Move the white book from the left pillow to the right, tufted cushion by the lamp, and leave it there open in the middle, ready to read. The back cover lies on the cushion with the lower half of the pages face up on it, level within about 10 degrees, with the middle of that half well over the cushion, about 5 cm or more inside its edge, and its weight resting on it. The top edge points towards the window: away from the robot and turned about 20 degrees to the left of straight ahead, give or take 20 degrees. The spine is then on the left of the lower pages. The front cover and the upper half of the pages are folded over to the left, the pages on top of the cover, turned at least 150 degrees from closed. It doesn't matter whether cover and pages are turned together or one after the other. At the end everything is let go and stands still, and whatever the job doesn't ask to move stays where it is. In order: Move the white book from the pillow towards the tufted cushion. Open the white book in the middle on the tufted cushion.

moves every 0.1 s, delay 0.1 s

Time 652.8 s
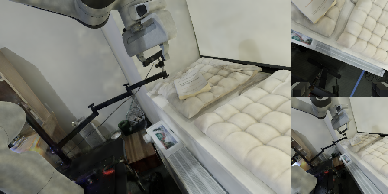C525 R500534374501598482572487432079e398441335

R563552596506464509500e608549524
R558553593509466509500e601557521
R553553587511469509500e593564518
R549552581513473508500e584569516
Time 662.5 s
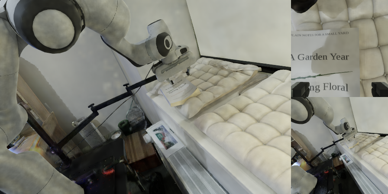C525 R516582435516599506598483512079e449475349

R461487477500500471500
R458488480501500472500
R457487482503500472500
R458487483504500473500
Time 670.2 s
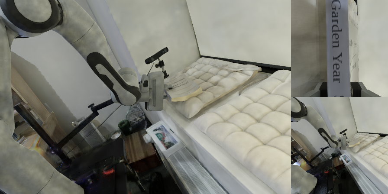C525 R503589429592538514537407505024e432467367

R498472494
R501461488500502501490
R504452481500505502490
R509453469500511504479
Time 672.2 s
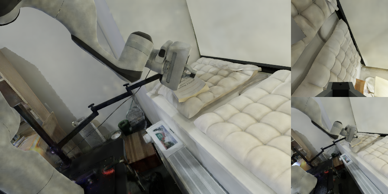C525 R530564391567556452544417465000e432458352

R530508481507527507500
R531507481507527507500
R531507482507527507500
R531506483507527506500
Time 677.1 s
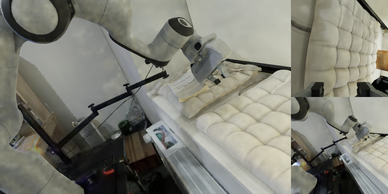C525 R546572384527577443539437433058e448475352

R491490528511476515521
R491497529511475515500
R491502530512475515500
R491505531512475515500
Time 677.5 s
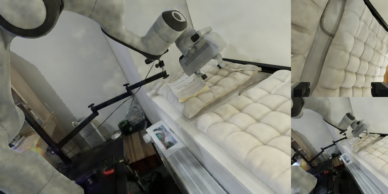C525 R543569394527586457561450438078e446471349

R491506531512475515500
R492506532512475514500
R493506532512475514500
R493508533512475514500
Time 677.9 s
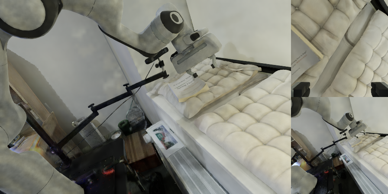C525 R538569404522593472579466449078e446470347

R495509534513475514500
R496511535513475514500
R498512535514476514500
R500512536514476514500
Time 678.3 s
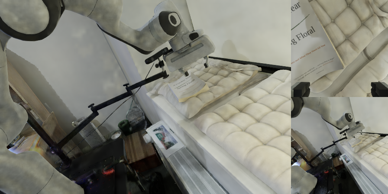C525 R532570413513598485592482466078e448472345

R502511537514476514500
R503511535514477513500
R504511531513480512500
R506510525511483511500
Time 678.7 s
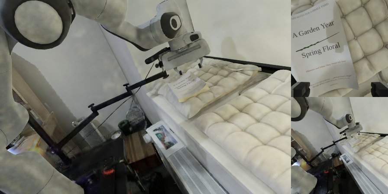C525 R529571422505600496598495483078e450475344

R509508517508488509500
R510507514507490507500
R510507512506491507500
R508507512506491506500
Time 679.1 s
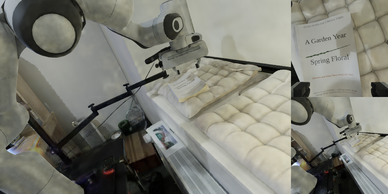C525 R527572428497600502600503496078e453479344

R508507511506492506500
R508507511506492506500
R508507510506492506500
R509507509506493506500
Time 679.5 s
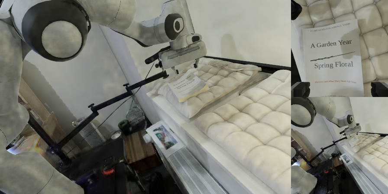C525 R526572431493600504600507502078e454481345

R510507506505495505500
R511506504505496503500
R512506502504497503500
R512506501504498502500
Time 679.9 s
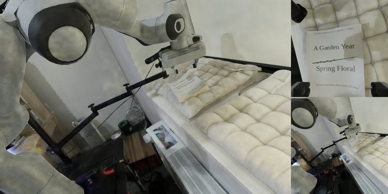C525 R526572432491599506599509505078e455483345

R511506501503498502500
R511506501503498502500
R510505500503499502500
R507504501
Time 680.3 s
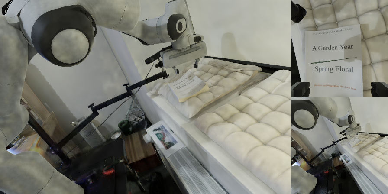C525 R528573432489599507599510507078e456485345

R504502501
hold
hold
R498498500
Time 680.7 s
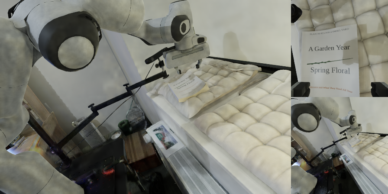C525 R529574433488599509599511507078e457487345

R498498499
R499499498
R499499498
R499499498
R499499498
R499499498
R499499498
R499499498
R499499498
R499499498
R499499498
R499500498
hold
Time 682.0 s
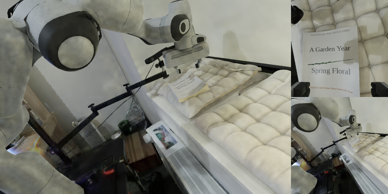C525 R529573433488599509599511507078e457486345

hold
hold
hold
hold
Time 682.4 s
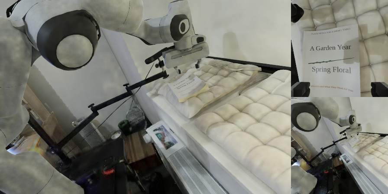C525 R529574432488599508599511507078e457487346

hold
R504512507500499502500
R507524513500499504500
R508533515500498505500
R508539517501498505500
R508540515501498504500
R507538511502498503500
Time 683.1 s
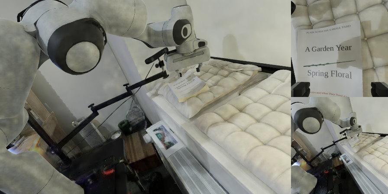C525 R529581434485599507599514507078e458491348

R505531509502498502500
R504524508502498501500
R499517507502497500500
R495511506502496499500
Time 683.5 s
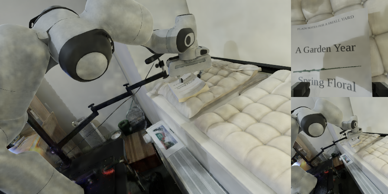C525 R528587434482598507598517507078e459495349

R487508504502495499500
R480507502502494499500
R480507501501494499500
R476506499501494500500
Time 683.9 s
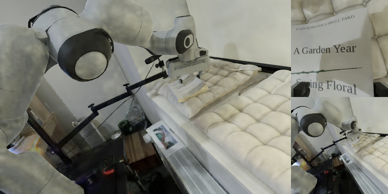C525 R526588435483598508598516508078e459494348

R476505498500494500500
R476505497501494500500
R478505497501494500500
R482505498501495500500
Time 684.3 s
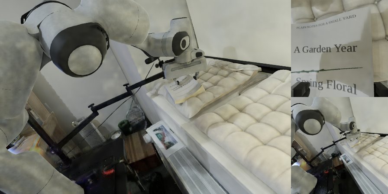C525 R522588434483598507598516511078e458491347

R484505498500495500500
R484505499500495500500
R484504499501495500500
R484504499501495500500
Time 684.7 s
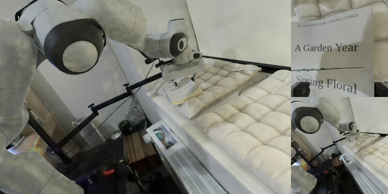C525 R519588433483598507598516512078e458489346

R487504500501496500500
R490504500501496500500
R492504501501496500500
R493504502501496500500
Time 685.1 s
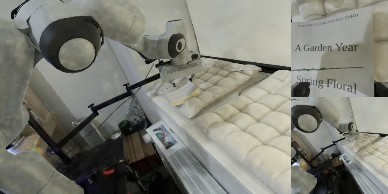C525 R517588432483598506598516513078e457488345

R494504502501497500500
R495504502501497499500
R495504502501497500500
R496504502
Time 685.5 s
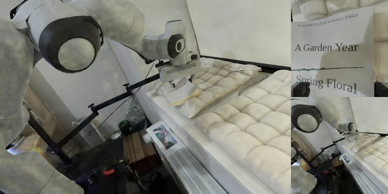C525 R516588432483598506598516514078e457488344

R497503502
R499503502
R500503502
R500503502
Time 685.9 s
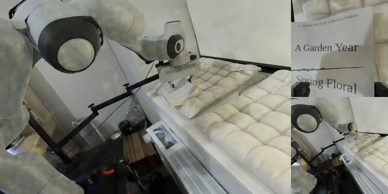C525 R515589432483598506597516516078e458487344

R501502502
R501502502
R503494502
R505486503500500499500
R503481501500501493500
R503477498499501488500
R500476493498502481500
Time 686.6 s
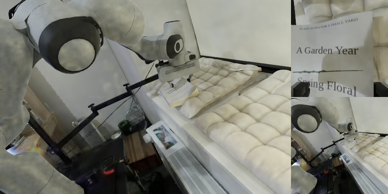C525 R515587434485599508597513518078e457486344

R497475488497504475500
R492475485496505472500
R490475481496506470500
R485477480497506469500
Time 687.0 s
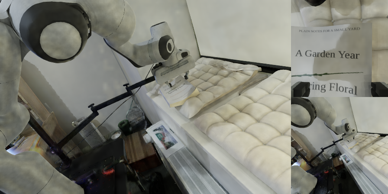C525 R512585434507599508598492518078e452478344

R482477482499506469500
R479477483501506469500
R477476484502506469500
R478474485503506469500
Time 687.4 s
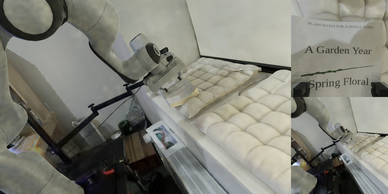C525 R504586431534594508592465517078e444468348

R479473487505506469500
R480472490506506469500
R482472492507505469500
R486477493507505469500
